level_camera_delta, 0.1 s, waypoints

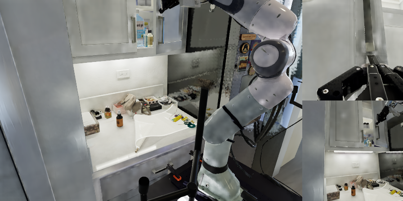R 56 -70 1074, -55 57 61, -75 -1 -66, 2. Camera 678, 0 39 92, 100 0 0

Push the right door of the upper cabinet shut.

R447492548500505499499
